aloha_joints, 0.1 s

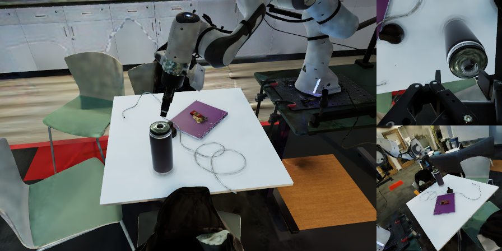R joints 19 48 6 -68 -17 126 46, 756 283 283, 22 -8 -97, 27 96 -1, 58. Camera 813 1122 860, -13 -78 -61, -99 17 0
[0.334, 0.836, 0.098, -1.189, -0.293, 2.204, 0.802, 0.67]

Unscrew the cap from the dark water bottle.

[0.349, 1.002, 0.112, -0.925, -0.284, 2.117, 0.749, 0.66]
